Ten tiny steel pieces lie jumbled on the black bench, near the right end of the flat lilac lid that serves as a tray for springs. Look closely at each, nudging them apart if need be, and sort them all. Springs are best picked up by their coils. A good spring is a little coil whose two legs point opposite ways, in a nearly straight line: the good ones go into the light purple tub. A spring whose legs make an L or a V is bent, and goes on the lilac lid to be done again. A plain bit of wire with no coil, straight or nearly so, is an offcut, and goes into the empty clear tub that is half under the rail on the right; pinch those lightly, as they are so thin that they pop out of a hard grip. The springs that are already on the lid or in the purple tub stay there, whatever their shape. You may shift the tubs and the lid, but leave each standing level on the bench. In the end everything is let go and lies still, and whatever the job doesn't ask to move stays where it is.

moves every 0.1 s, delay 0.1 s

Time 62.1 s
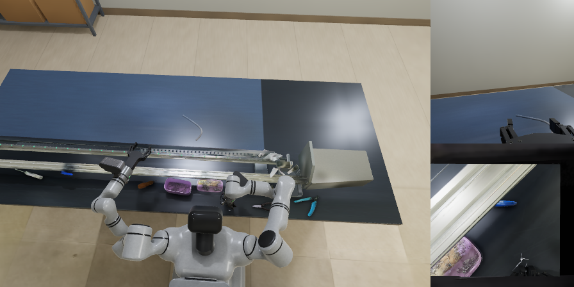C562 R519829333500600500567500426010e571747327 L414763388528528592596498472066e410780281

R498502498
R498502499500500500495
R499502499499500500495
R499501499499500500495
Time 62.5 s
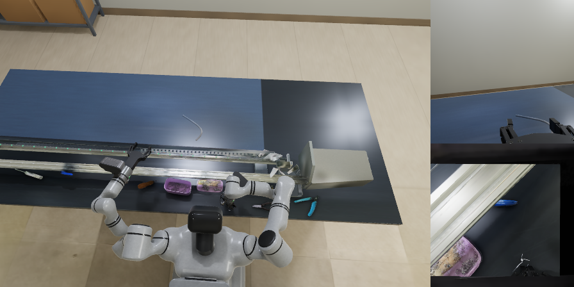C562 R519830333500600500567500426005e571747327 L414763388528528592596498472066e410780281

hold
hold
hold
R499496499500500500507
R499492499
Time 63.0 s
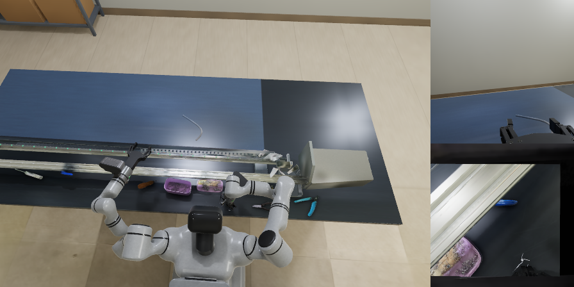C562 R518830333500600500567500426004e571747327 L414763388528528592596498472066e410780281

R500480500
R502472501
R502481502
R502494502
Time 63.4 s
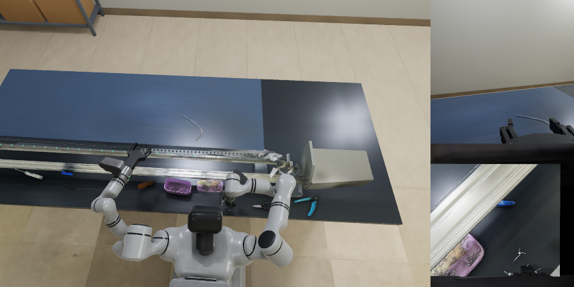C562 R518823332500600500567500426004e571744328 L414763388528528592596498472066e410780281

hold
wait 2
R497499503501499500500e497499501
R485497511502497501500e490498504
R469495520504494503500e479497508
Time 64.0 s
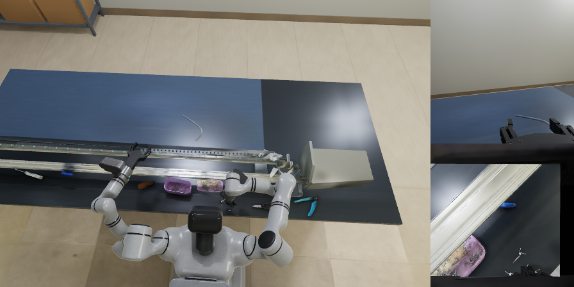C562 R517822334500600500568500427004e569742329 L414763388528528592596498472066e410780281

R452492526506491506500e470496510
R441490529507489506500e461494510
R433489529508487506500e454493509
R428488526508486506500e449492505
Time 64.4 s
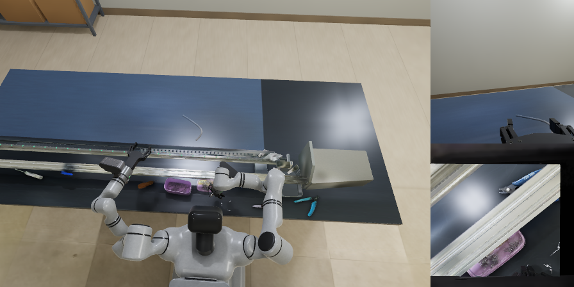C562 R499818345493599509577511437004e557740332 L414763388528528592596498472066e410780281

R428488520508485504500e447491501
R431489515509484503500e446491496
R435491508509484502500e449492492
R444494504508486500500e453493488
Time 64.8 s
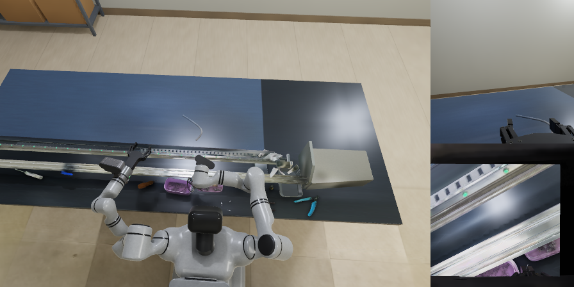C562 R471814354485597518587522456004e536737332 L414763388528528592596498472066e410780281

R452497500508487499500e458494486
R463500498507489498500e467496487
R473501497505491498500e476498489
R484501498503495499500e486499493
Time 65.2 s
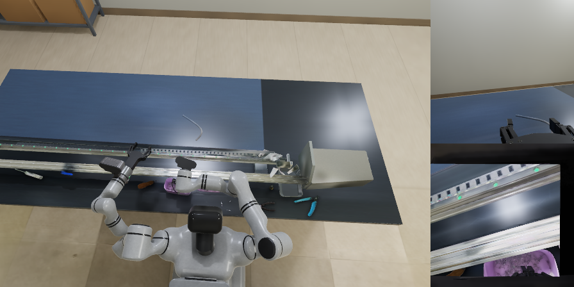C562 R454812355483595526594524474004e521734328 L414763388528528592596498472066e410780281

R493501498e495500497
R498500499
hold
hold
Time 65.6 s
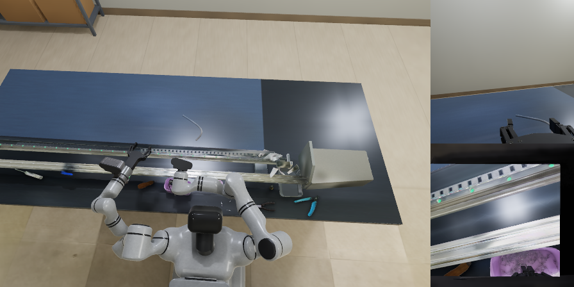C562 R451812355483595527594524477004e518734326 L414763388528528592596498472066e410780281

hold
R496512502
R492524505
R491529505
R490528504
R493520503
